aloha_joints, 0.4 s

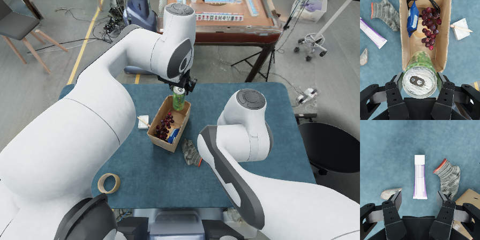R joints 0 -9 7 -142 2 133 120, 453 -191 201, 0 0 -100, -36 93 0, 58. L joints -20 26 -3 -82 1 107 133, 635 -14 289, -2 0 -100, 36 93 0, 54. Camera 243 -27 862, 40 1 -91, 3 -100 0
[-0.343, 0.458, -0.056, -1.423, 0.019, 1.860, 2.320, 0.64, 0.002, -0.153, 0.127, -2.483, 0.035, 2.330, 2.087, 0.68]

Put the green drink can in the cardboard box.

[-0.344, 0.524, -0.056, -1.609, 0.027, 2.131, 2.313, 0.16, 0.002, -0.151, 0.127, -2.479, 0.035, 2.327, 2.087, 0.68]
